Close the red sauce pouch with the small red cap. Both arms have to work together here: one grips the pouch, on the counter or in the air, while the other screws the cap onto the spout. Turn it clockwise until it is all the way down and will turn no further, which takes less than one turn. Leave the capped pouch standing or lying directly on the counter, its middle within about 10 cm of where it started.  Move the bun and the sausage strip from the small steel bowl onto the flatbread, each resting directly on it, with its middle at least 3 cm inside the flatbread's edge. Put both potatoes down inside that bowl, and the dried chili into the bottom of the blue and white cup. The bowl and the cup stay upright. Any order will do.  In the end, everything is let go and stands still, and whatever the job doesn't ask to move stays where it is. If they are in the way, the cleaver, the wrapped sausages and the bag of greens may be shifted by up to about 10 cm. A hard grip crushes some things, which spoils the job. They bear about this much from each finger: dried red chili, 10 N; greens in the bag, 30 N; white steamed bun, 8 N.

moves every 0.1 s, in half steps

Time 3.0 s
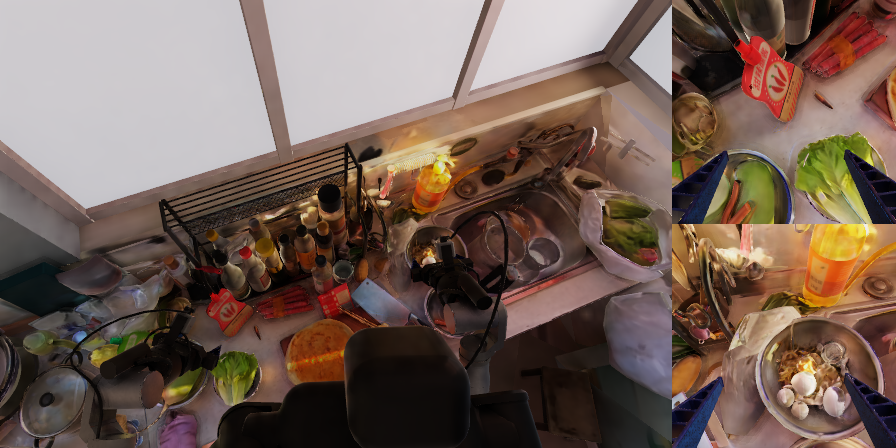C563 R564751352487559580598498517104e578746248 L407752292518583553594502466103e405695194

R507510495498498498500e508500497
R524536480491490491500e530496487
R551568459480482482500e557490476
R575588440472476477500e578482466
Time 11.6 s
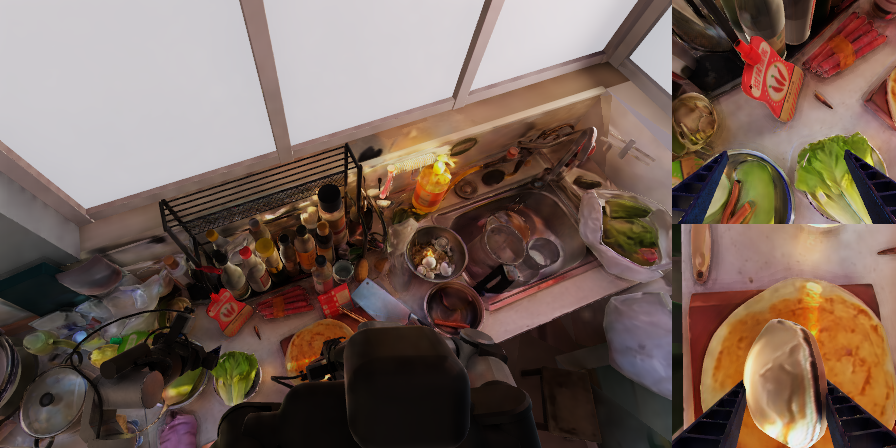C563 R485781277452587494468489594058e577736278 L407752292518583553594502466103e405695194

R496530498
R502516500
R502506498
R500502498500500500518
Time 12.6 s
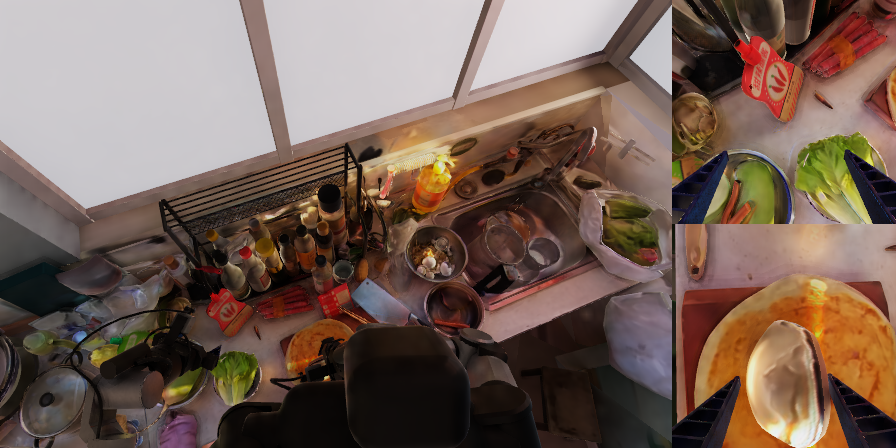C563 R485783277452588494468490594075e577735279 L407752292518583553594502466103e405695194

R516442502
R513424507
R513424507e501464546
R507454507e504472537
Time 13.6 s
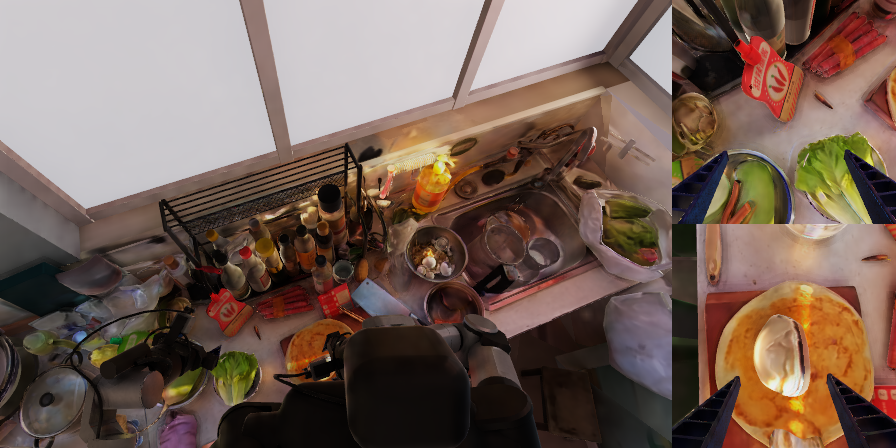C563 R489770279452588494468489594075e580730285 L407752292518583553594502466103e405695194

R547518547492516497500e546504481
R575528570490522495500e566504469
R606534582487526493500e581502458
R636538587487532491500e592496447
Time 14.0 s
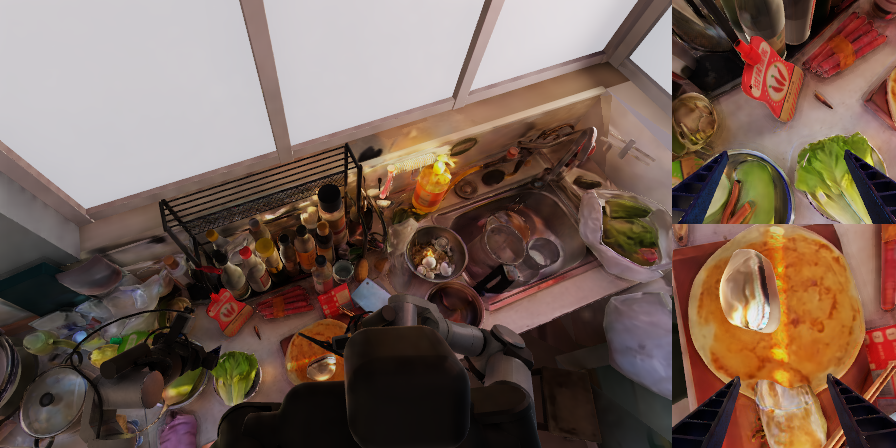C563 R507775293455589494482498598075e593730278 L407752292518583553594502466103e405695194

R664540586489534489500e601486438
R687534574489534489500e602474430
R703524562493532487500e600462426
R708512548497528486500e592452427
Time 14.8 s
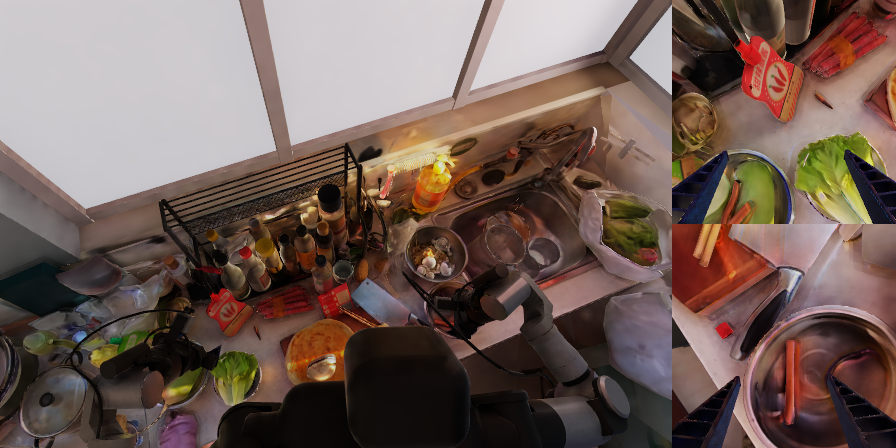C563 R580777311471596503515501599075e626713253 L407752292518583553594502466103e405695194

R596474508503508488500e529460473
R556484502503504494500e516474484
R524494501e507490491
R506500499
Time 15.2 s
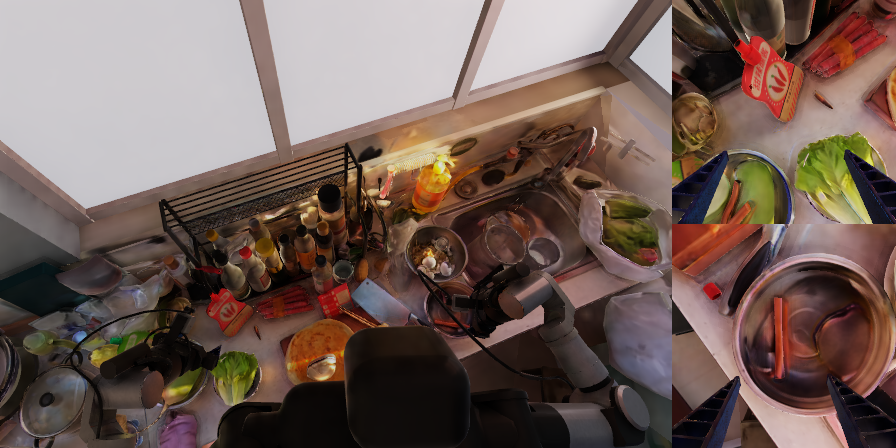C563 R590774312474597505517499599075e630708250 L407752292518583553594502466103e405695194

hold
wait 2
R496526500498500500494
R492550499498500500494
R486566499500500500487
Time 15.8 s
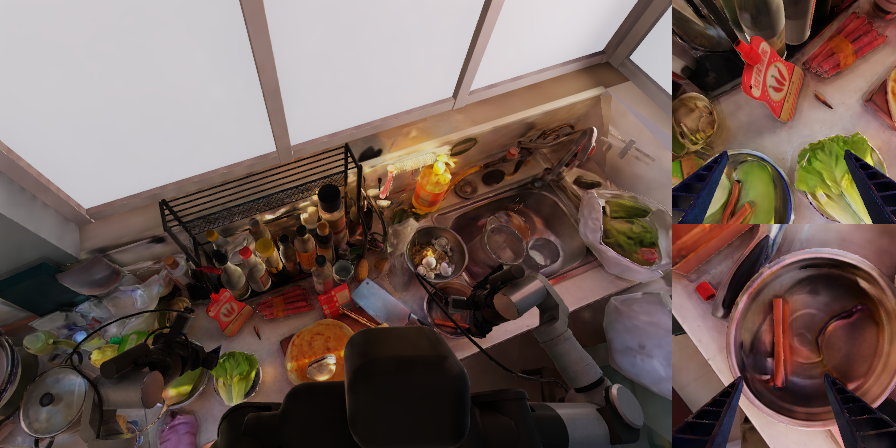C563 R589780312475597505517499598068e628711250 L407752292518583553594502466103e405695194

R486568499500500500487e492512501
R486566497498500502487e495508506
R492560497498500500487
R490550499500500500487
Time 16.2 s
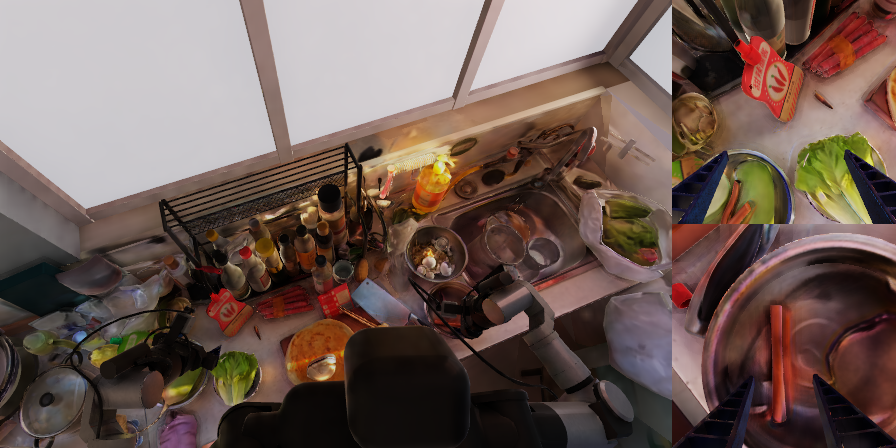C563 R587793312474596505517499598049e627714250 L407752292518583553594502466103e405695194

R488540499500498500487
R494522501500498500488e499500508
R496508500500500500492e503492508
R502500500500500500487
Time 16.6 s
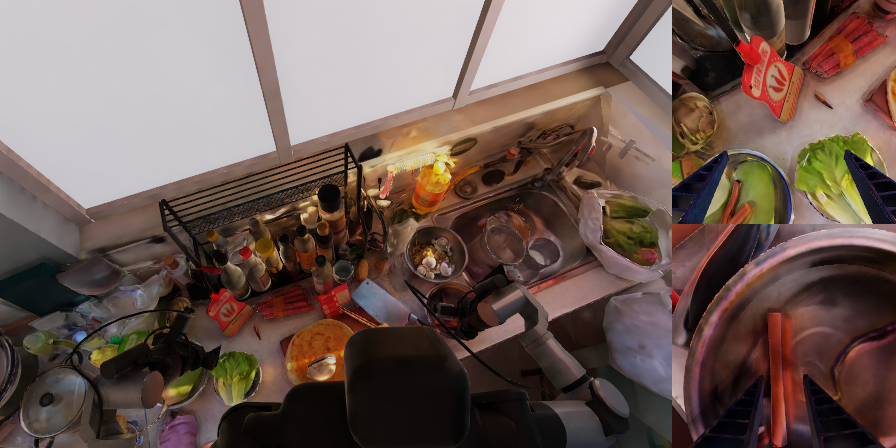C563 R586797312474596505517499599033e626715251 L407752292518583553594502466103e405695194

R500500500500500500487
R500500500500500500487
R500500500500500498487
R500500500500500500488
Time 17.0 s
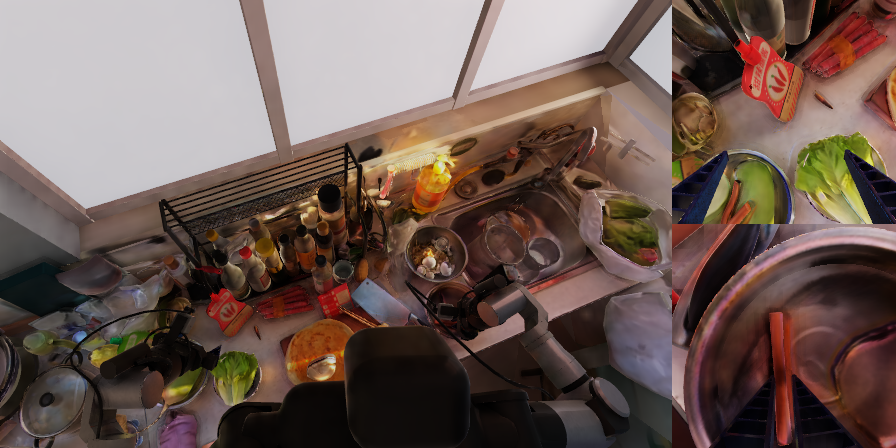C563 R586797312474597505517499599016e626715251 L407752292518583553594502466103e405695194

R498500500500500500491
R500500500500500500493
R502500500500500500495
R500500500500500500495
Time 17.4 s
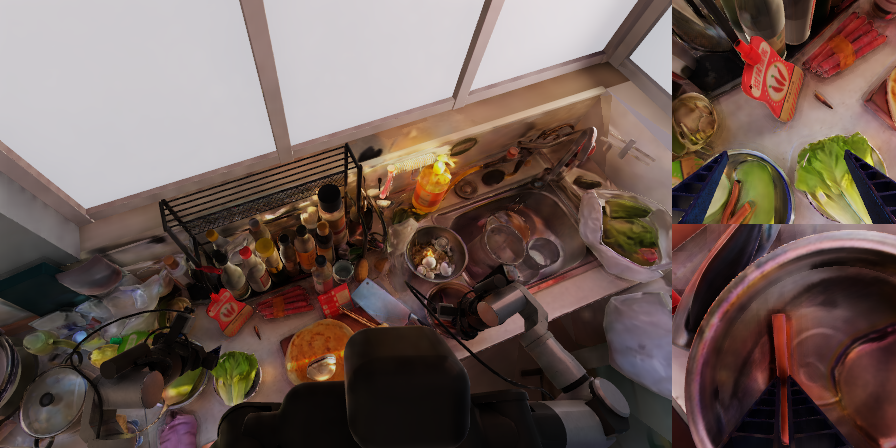C563 R586797312474596505517499599007e626714251 L407752292518583553594502466103e405695194

R500500500500500500495
R500472500500500500504
R500442500
R500428504
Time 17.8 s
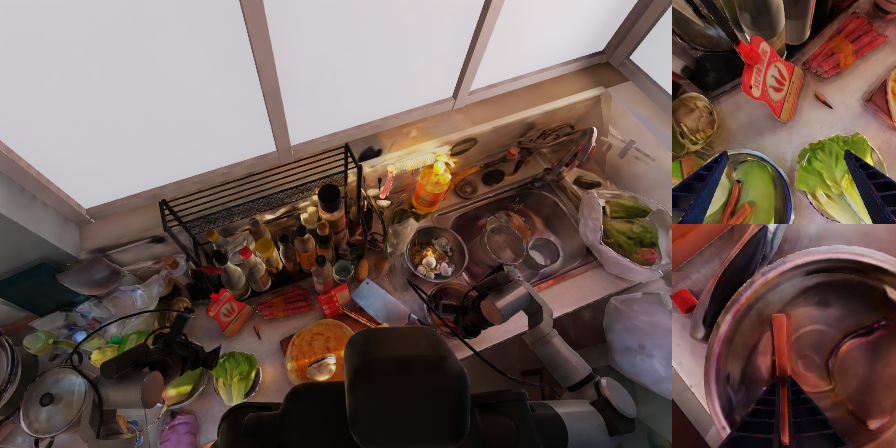C563 R586789312474596505517500599007e628711251 L407752292518583553594502466103e405695194

R500428502
R500458502e513470507
R500486502e508484505
hold
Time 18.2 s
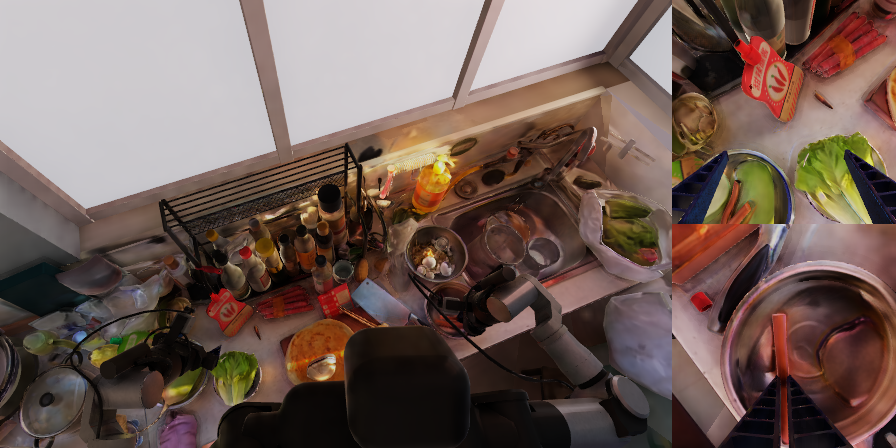C563 R586782312474597505517499599007e630707252 L407752292518583553594502466103e405695194

hold
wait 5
R470492495
R441486492500496500500
R452488497
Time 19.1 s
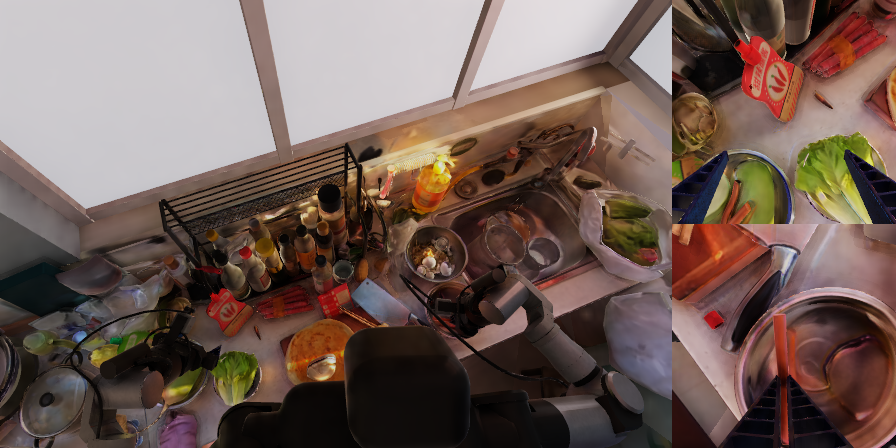C563 R581781311474597505517500599007e629708254 L407752292518583553594502466103e405695194

R454490497
R440488494500498500500
R422484492500494500500
R452490497
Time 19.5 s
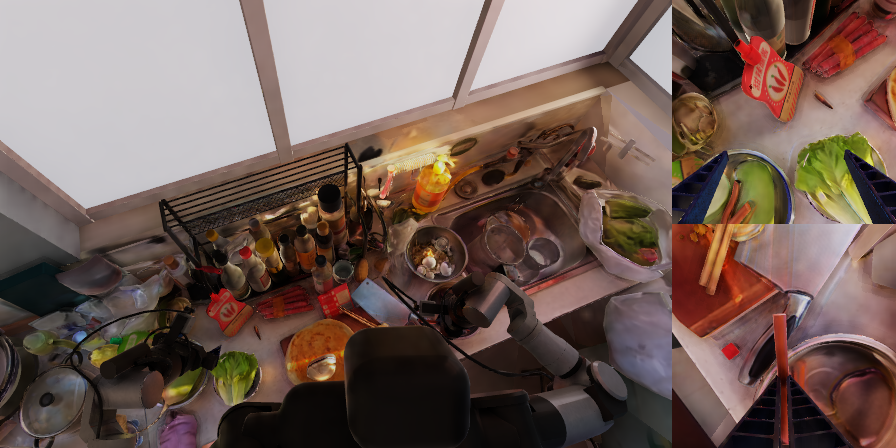C563 R568778309474597504514500599007e625712260 L407752292518583553594502466103e405695194

R452494497502494500500
R440496494
R424492492502494502500e473512545
R452494497502494502500e488496535
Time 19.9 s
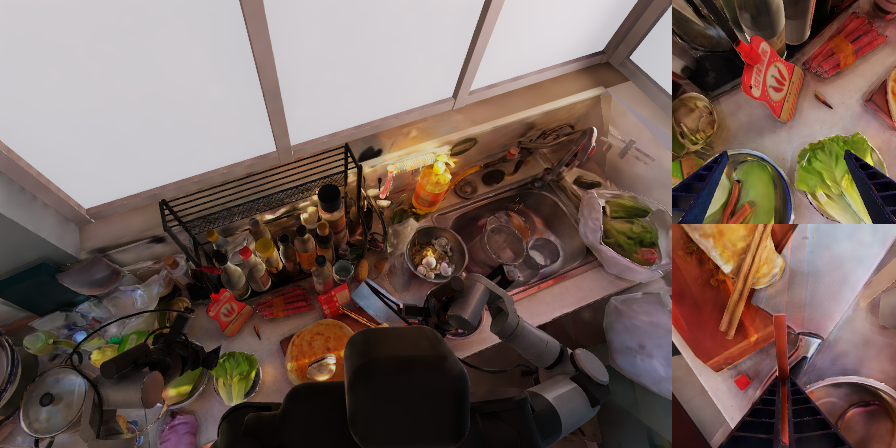C563 R558778308474596503513500599007e621715265 L407752292518583553594502466103e405695194

R454496497500494500500
R441500492500496498500
R424498492502494500500
R452498495e480496536
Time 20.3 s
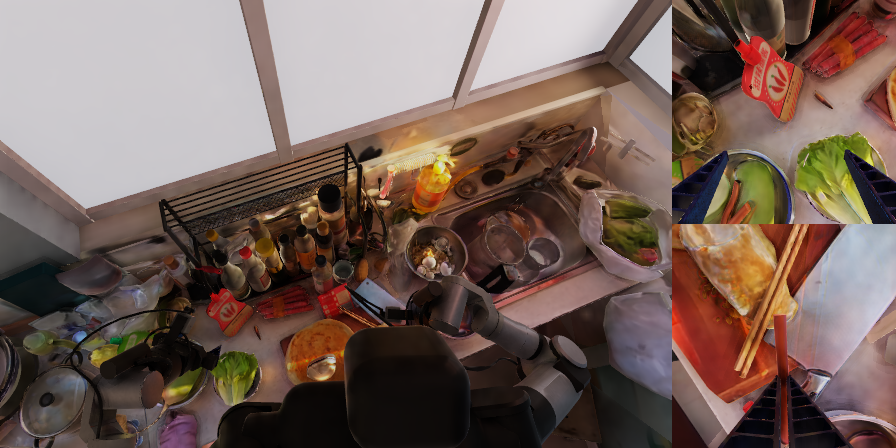C563 R545778306474596503509500600007e614719273 L407752292518583553594502466103e405695194

R452500497500496500500e480490540
R442502494500496498500
R426502492502494500500
R456502497
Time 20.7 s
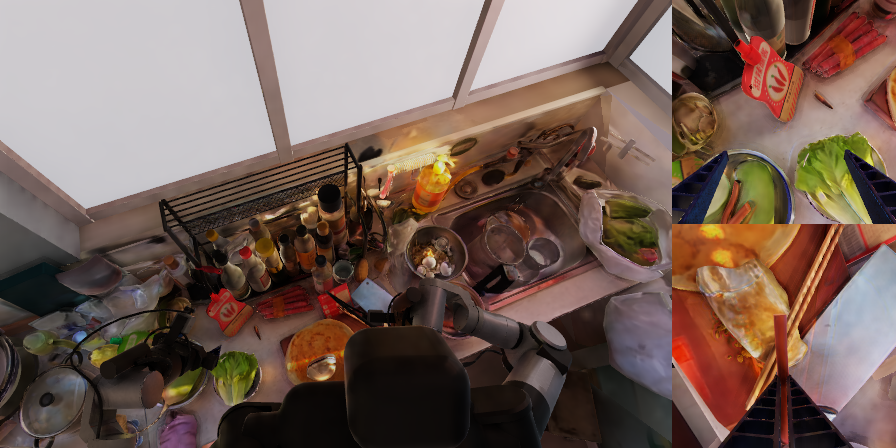C563 R535778304474597502507500600007e607720280 L407752292518583553594502466103e405695194

R454502495500496500500e470492535
R440502496e457490546
R426502492500494500500
R454502497
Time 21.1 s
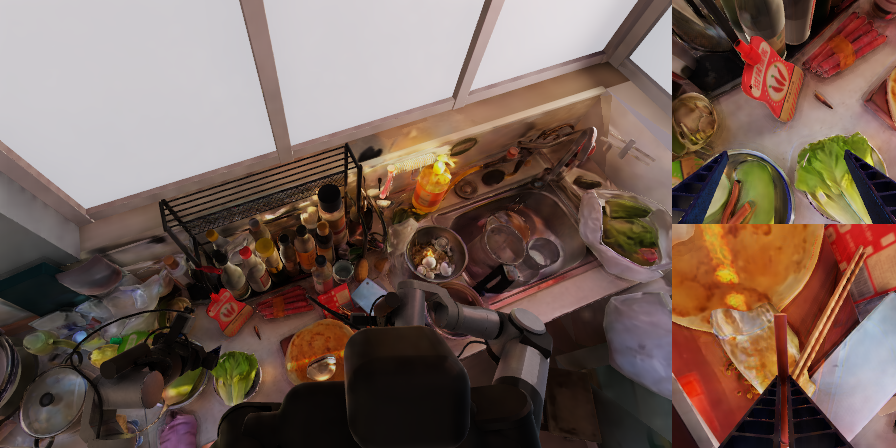C563 R523778303474596501505500600007e599720287 L407752292518583553594502466103e405695194

R456502497502496500500
R440502496502496500500e450490535
R427502490e437486542
R456502497500496498500
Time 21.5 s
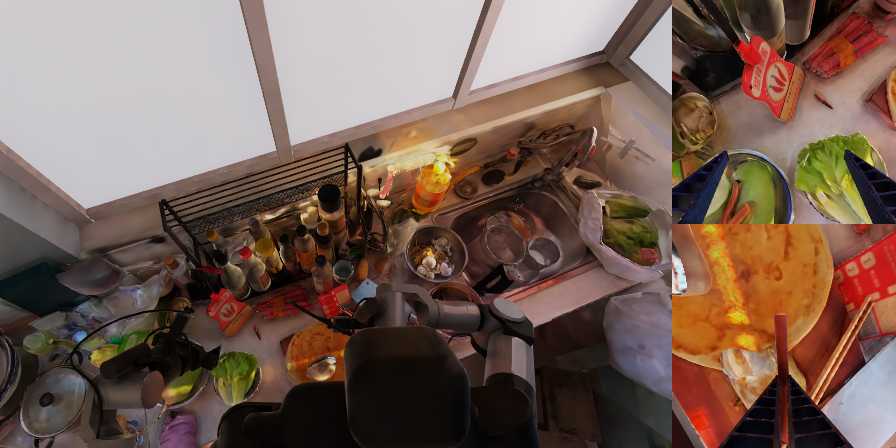C563 R512779301473596501502500600007e589719293 L407752292518583553594502466103e405695194

R454502497500496498500
R440502496502496498500
R426502492502494500500e431490523
R456504497e462482520
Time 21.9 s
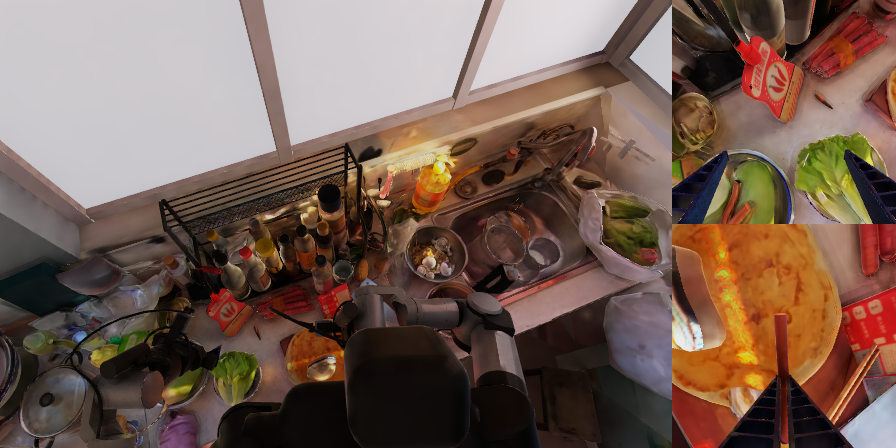C563 R500779299473596500499500600007e578719296 L407752292518583553594502466103e405695194

R456504497
R442508494500496500500
R428508492500494500500
R446528498
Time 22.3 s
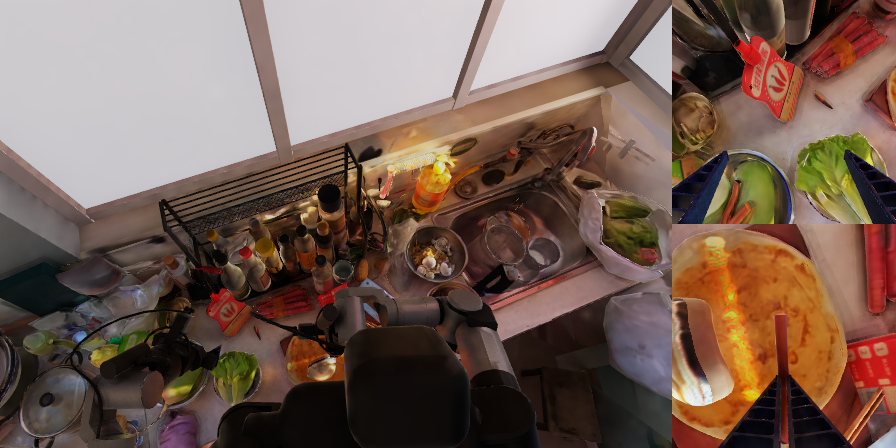C563 R489781298474596499497500600007e568718298 L407752292518583553594502466103e405695194

R460544498e462498500
R484532500e483492504
R496520504
R498520504
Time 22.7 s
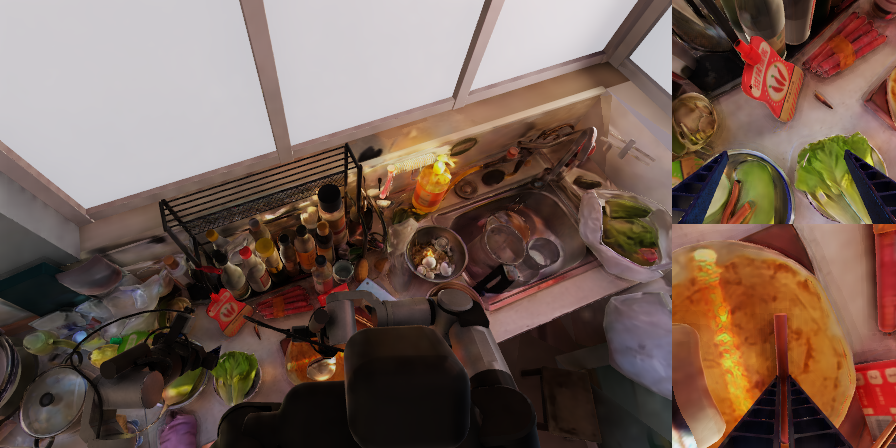C563 R484787297474596499496500600007e563718298 L407752292518583553594502466103e405695194

R500516500
R500506500
R498500502502498500521
R498500502502498500521
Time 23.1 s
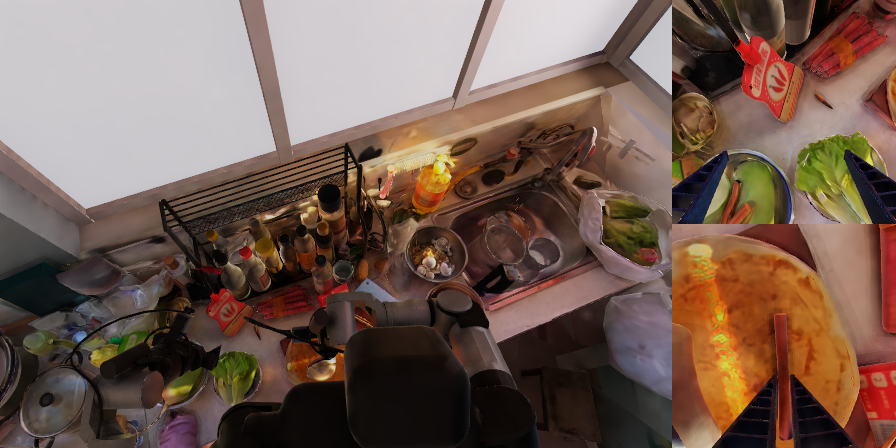C563 R484789297474597499496500600013e563718297 L407752292518583553594502466103e405695194

R498500500500500500514
hold
hold
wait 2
R502480502
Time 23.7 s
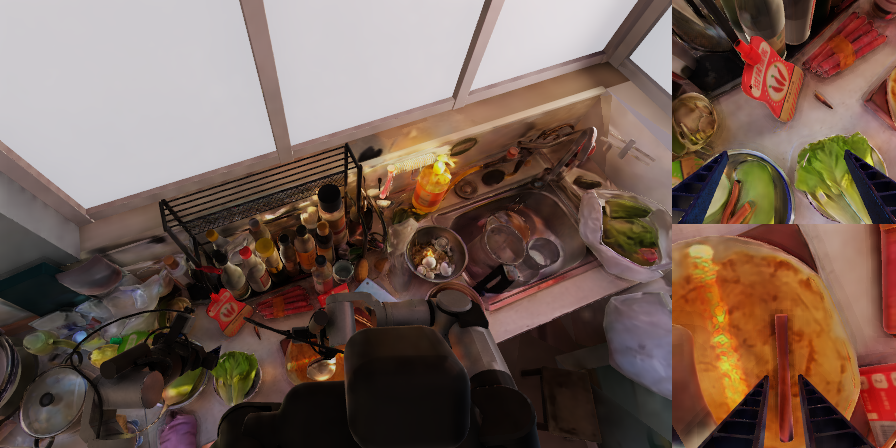C563 R484789297474597499496500600027e563719297 L407752292518583553594502466103e405695194

R506460501
R506448503
R506450503
R502470502e504476517
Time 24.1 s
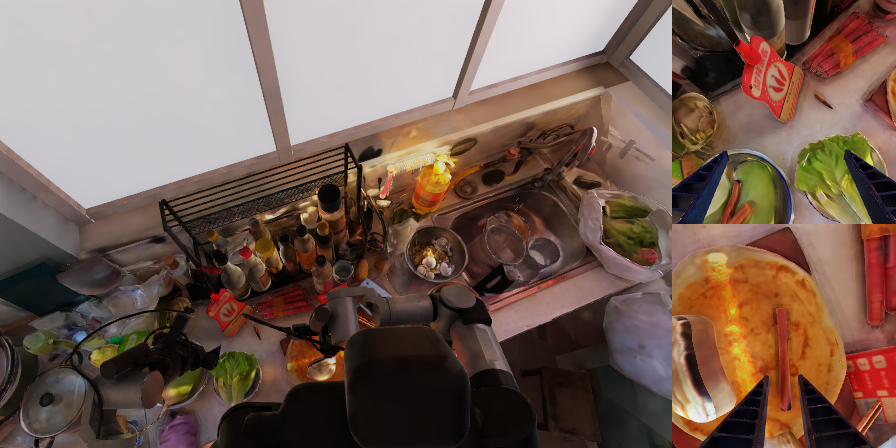C563 R485780297474597499496500600027e564715299 L407752292518583553594502466103e405695194

R500490502e503484510
hold
hold
hold
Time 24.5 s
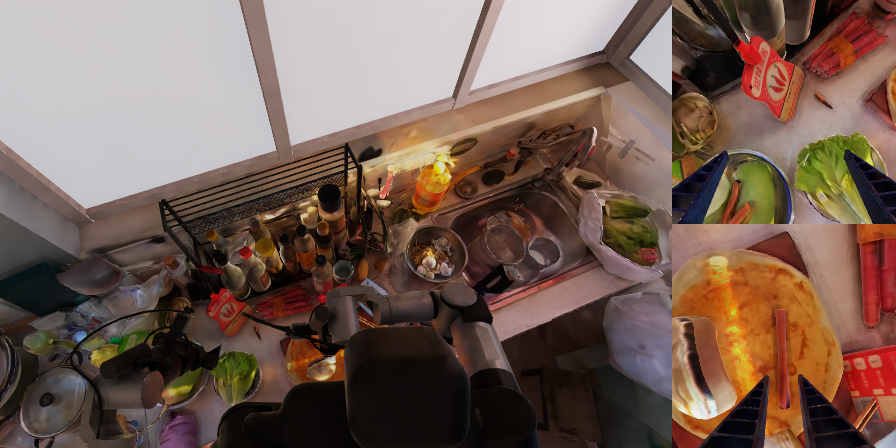C563 R485779298474596499496500600027e564714301 L407752292518583553594502466103e405695194

R511494509502508504530
R518486520503518508530
R525480531503528512518
R526476535502532516500
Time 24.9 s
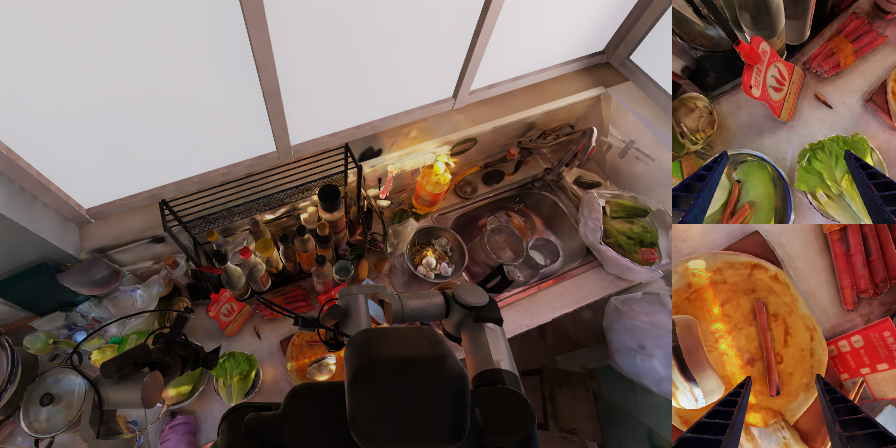C563 R489776302468595506512498599056e572714300 L407752292518583553594502466103e405695194

R530478539504532517500
R530480537504532517500
R530484535502532516500
R528486535502534516500
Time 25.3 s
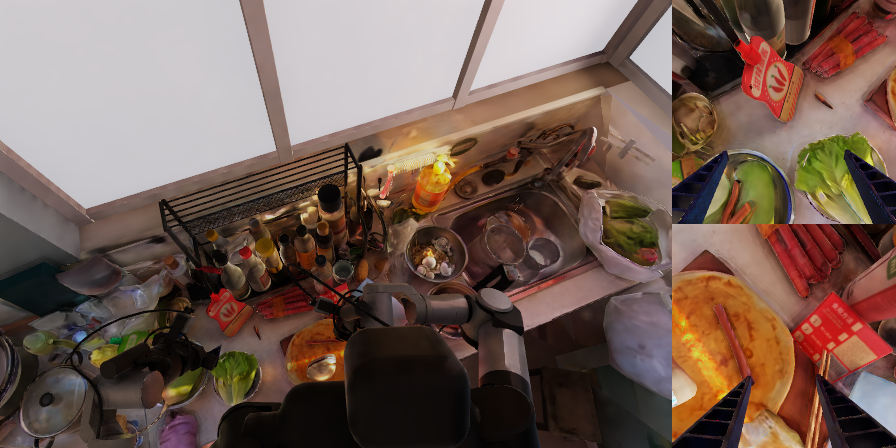C563 R495773310461591515532498595056e583716298 L407752292518583553594502466103e405695194

R528488537504534517500
R528490535504532517500
R530492535502532516500
R530492535502534516500
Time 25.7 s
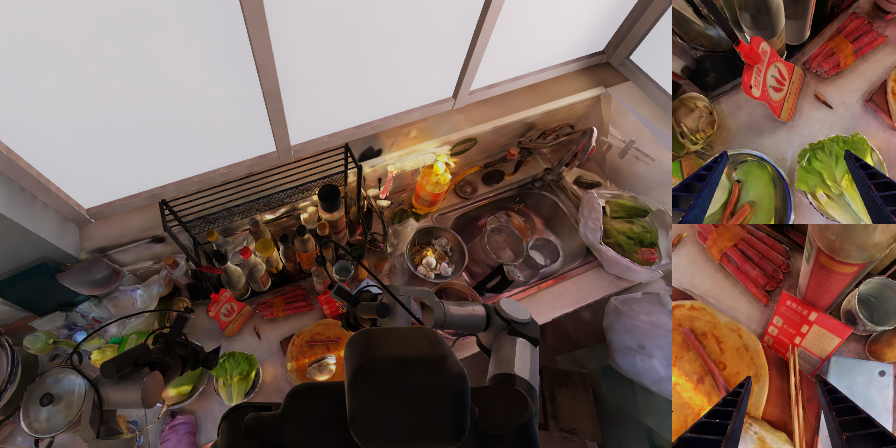C563 R502770319455584530557501582056e593718291 L407752292518583553594502466103e405695194

R532494538504534517500
R530498535504532517500
R532500536502534516500
R532500536502534516500
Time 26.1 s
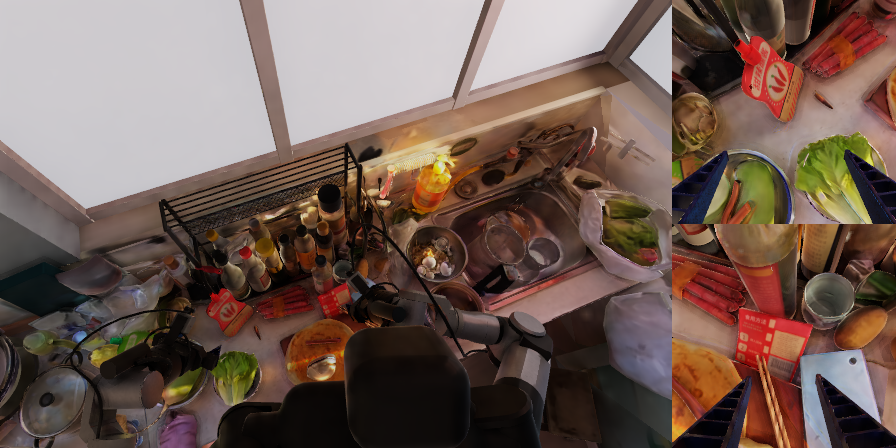C563 R507770325455579541573506568056e600721285 L407752292518583553594502466103e405695194

R532502536503534514500
R530506535503532514500e513528455
R530506537502532516500e509530453
R532510536502534516500
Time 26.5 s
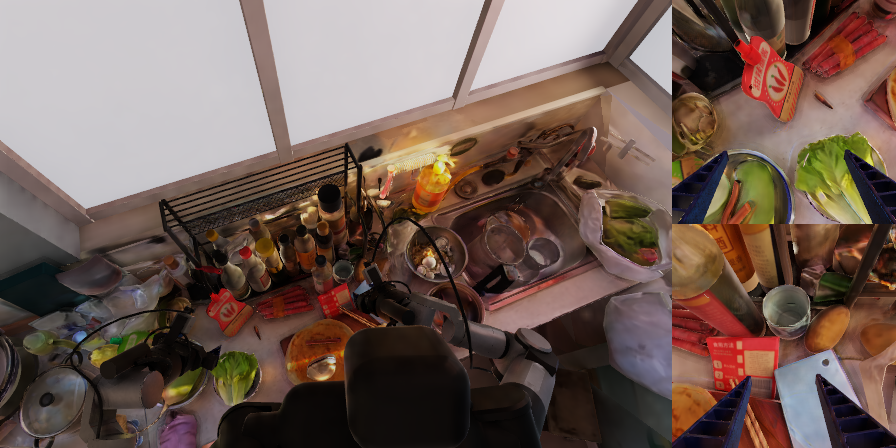C563 R513770333457573554586514550056e603726277 L407752292518583553594502466103e405695194

R522508522501522508500
R516510516501516508500
R518506522501518510500
R520512520499518508500
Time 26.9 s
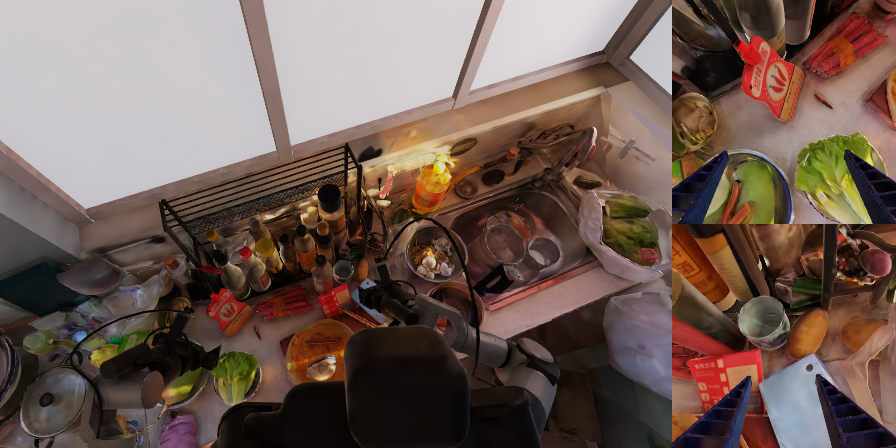C563 R518772339461569561591520535056e603729271 L407752292518583553594502466103e405695194

R514506518501514506500
R509506509502508502500
R507504507500508502500
R507504509500508504500
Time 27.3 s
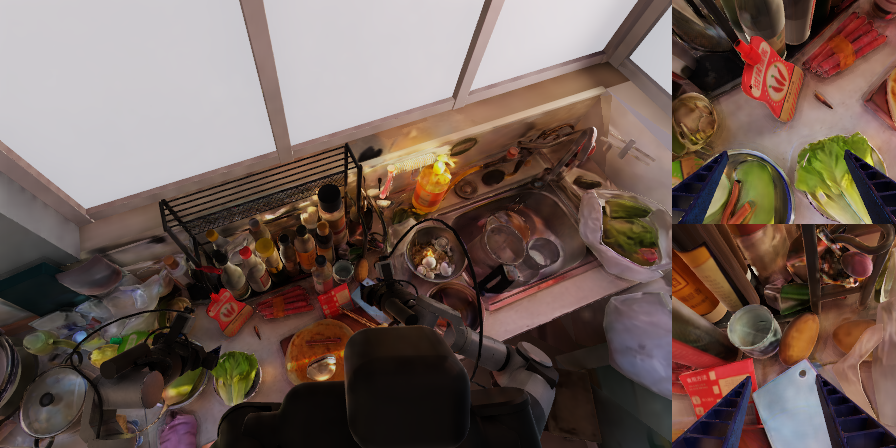C563 R519772341463567564593522530056e603731269 L407752292518583553594502466103e405695194

R511506509500508504500
R511506509500508504500
R509506509502510504500
R507504511502510504500
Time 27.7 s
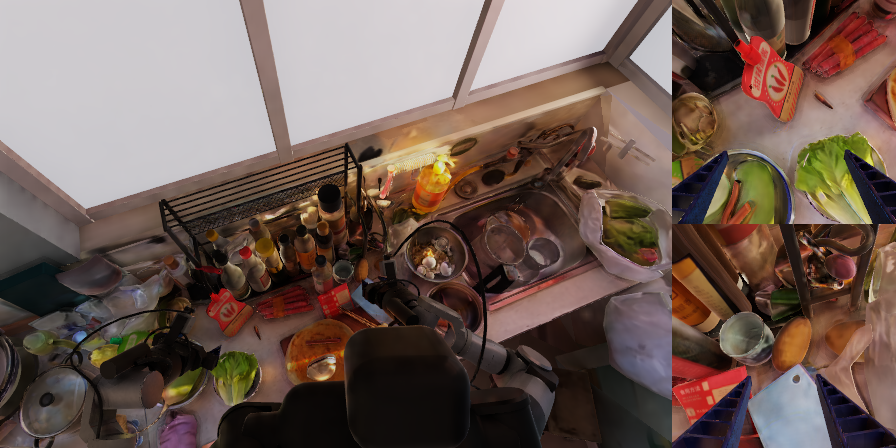C563 R521773343465566567594524525056e603732267 L407752292518583553594502466103e405695194

R504504504
R504502502
hold
hold
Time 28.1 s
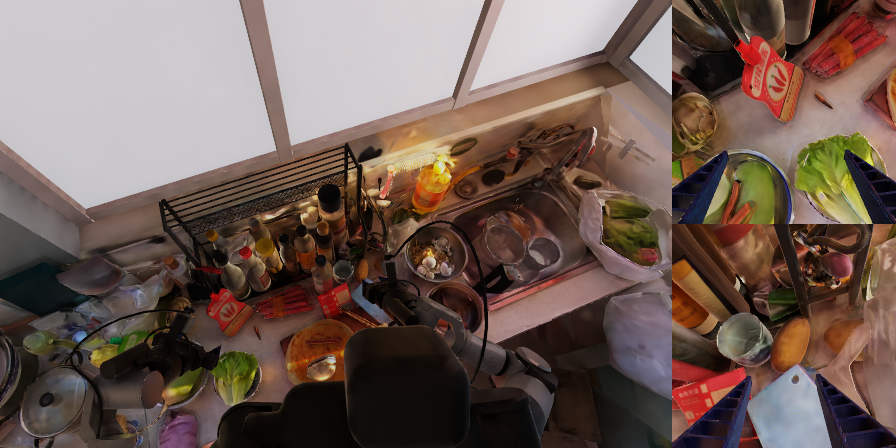C563 R521774343466565567594525523056e602732267 L407752292518583553594502466103e405695194

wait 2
R497522514
R489542525498504502500
R487558531496506502500
R482560534496506502500
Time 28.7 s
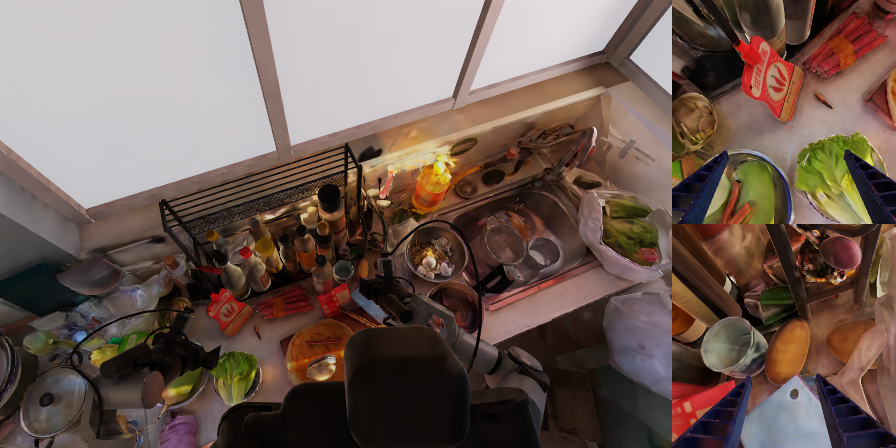C563 R519782348467566568594527520056e598734267 L407752292518583553594502466103e405695194

R489546525
R490540523498502502500
R485542529500504502500
R485540529
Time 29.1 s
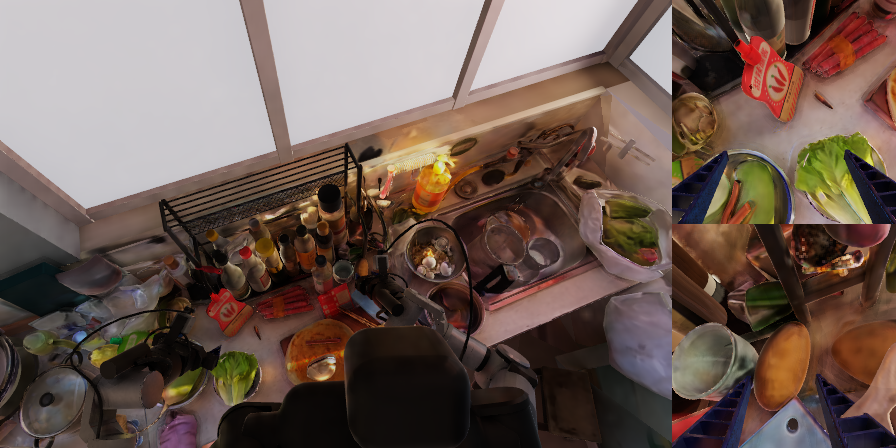C563 R517790353468566568594528517056e593736269 L407752292518583553594502466103e405695194

R485534527
R492526523
R496520518
R499512508
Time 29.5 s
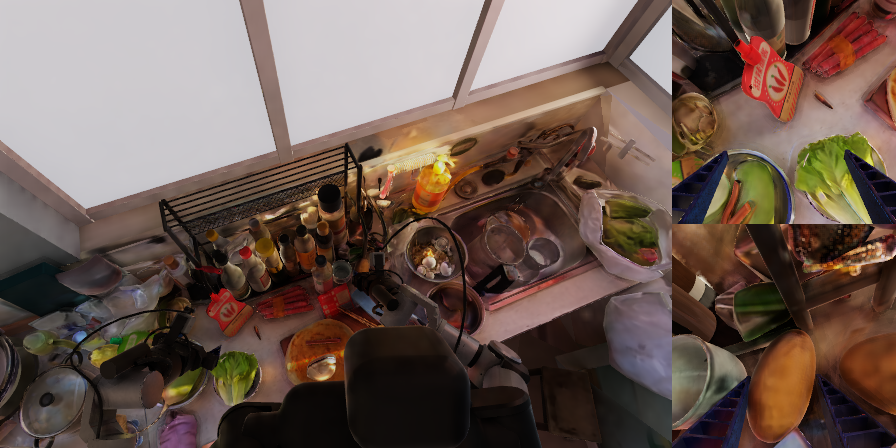C563 R515795358468566568594528517056e589737271 L407752292518583553594502466103e405695194

R498504502
R498500500498498500460
R498500500498498500460
R500500500500500500460e495504493
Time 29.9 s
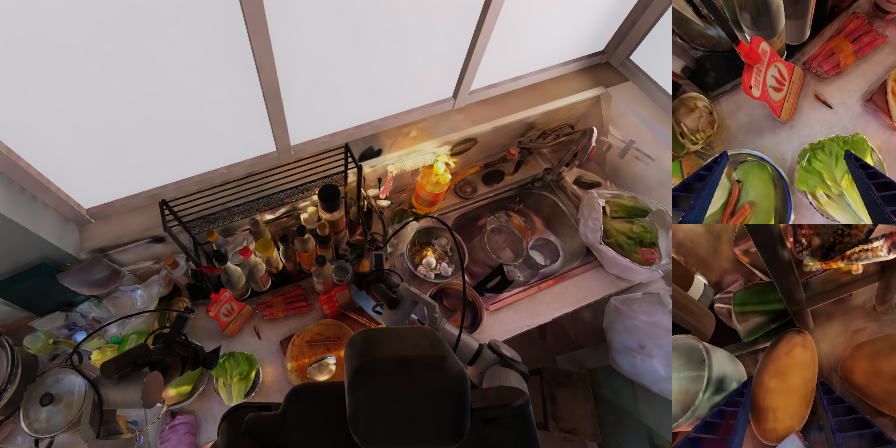C563 R515796358468567567594529517051e589736272 L407752292518583553594502466103e405695194

R500500500502500500460e495506493
R500500500500500500460
R500494502500510500490
R500486504500520500490
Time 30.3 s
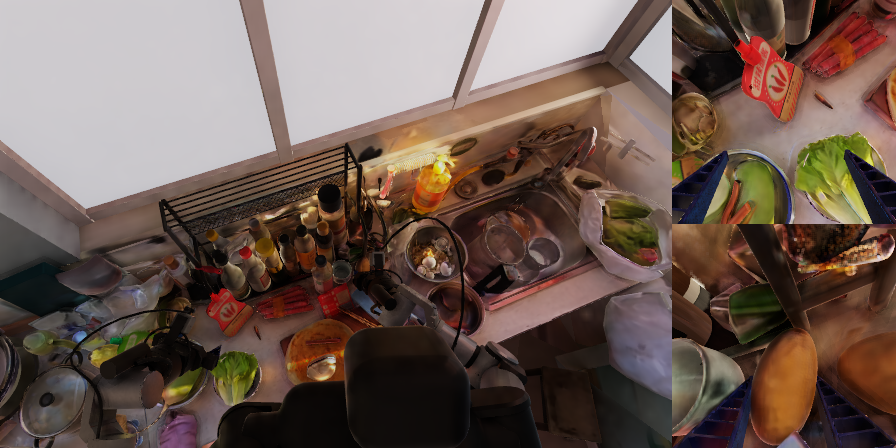C563 R516795358472567569595528512051e587738271 L407752292518583553594502466103e405695194

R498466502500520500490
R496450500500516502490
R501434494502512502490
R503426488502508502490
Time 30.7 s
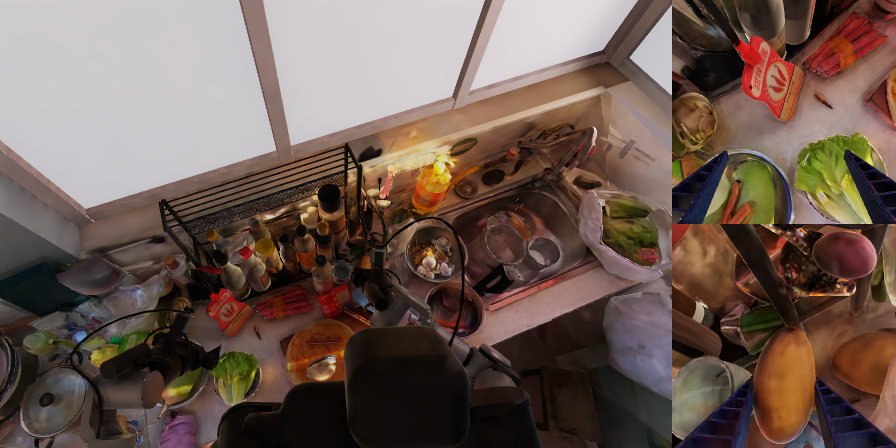C563 R516787358480567571596527502048e583739270 L407752292518583553594502466103e405695194

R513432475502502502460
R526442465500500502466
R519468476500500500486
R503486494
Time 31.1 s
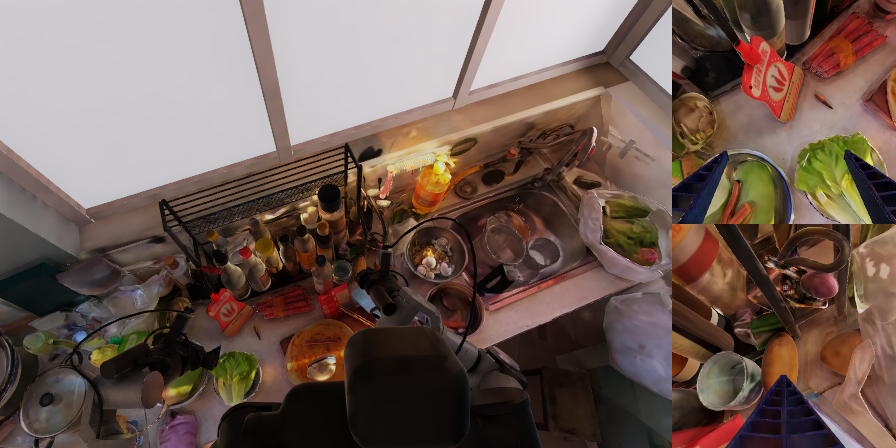C563 R520776353480566572596528501000e587738268 L407752292518583553594502466103e405695194

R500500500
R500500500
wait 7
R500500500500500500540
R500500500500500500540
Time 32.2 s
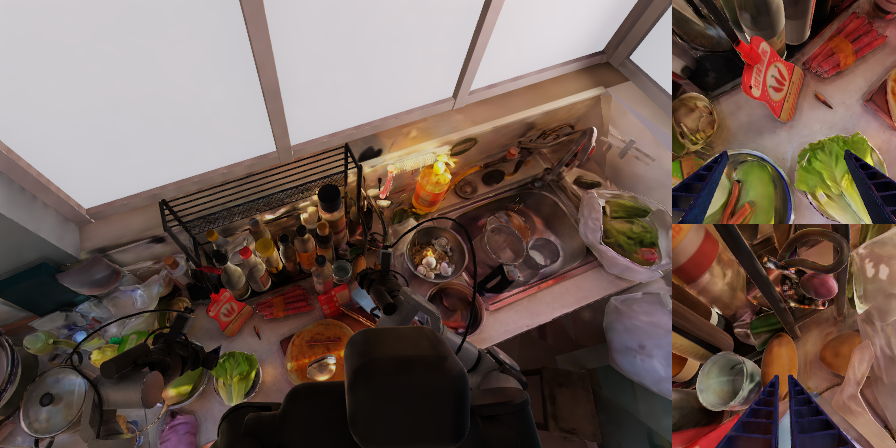C563 R520776353480566572596528501020e587738268 L407752292518583553594502466103e405695194

R500500500500500500540
R500500500500500500528
R500500500500500500515
R500500500500500500505
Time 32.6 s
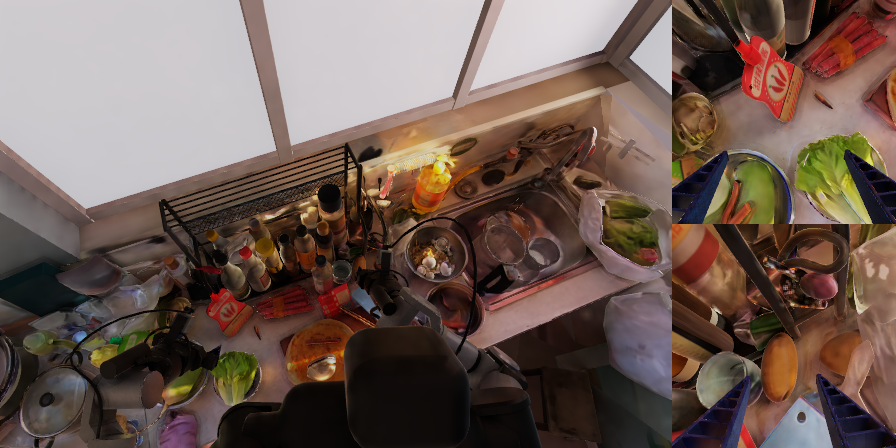C563 R520776353480566572596528501057e587738268 L407752292518583553594502466103e405695194

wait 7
Re500500500
R500500500498504502500e498500502
R502502502497508506500e498500502
R500502504495510510500e498498504
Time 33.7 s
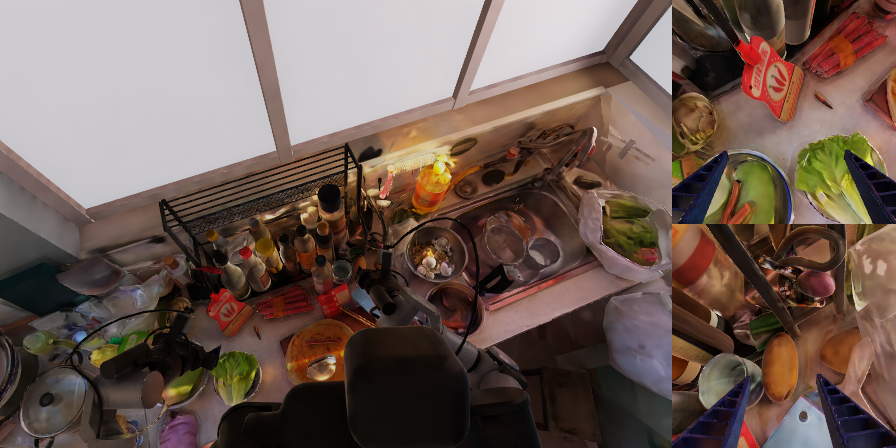C563 R520776353481567572595530498057e587738268 L407752292518583553594502466103e405695194

R504502502493514511500e497498506
R504502504493518513500e497498508
R502504504492520515500e495498508
R504504504490522517500e495498508
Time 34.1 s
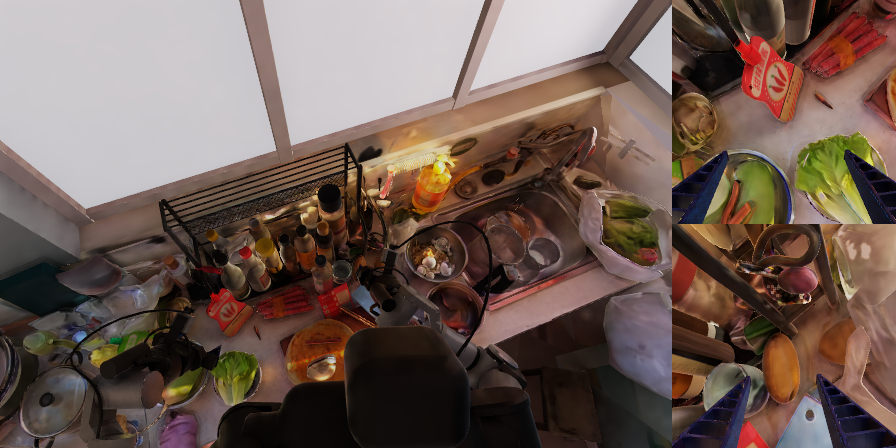C563 R520777353482569571591539485057e587738269 L407752292518583553594502466103e405695194

R504504504488524519500e495498510
R503504506488528521500e495496512
R504504504486530523500e493496511
R504504504485532525500e493496511
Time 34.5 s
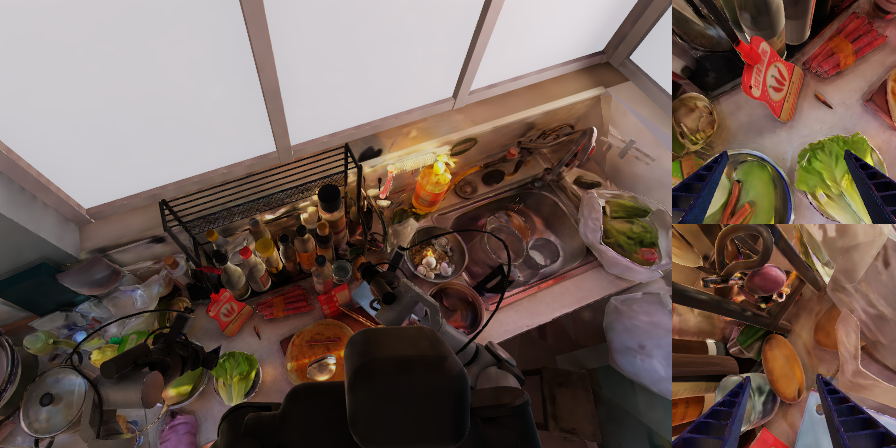C563 R521778354485573566577551461057e585737271 L407752292518583553594502466103e405695194

R505504507485536525500e493496513
R504506504485536525500e493494513
R501504506483538526500e493494513
R504504504483540528500e492494515
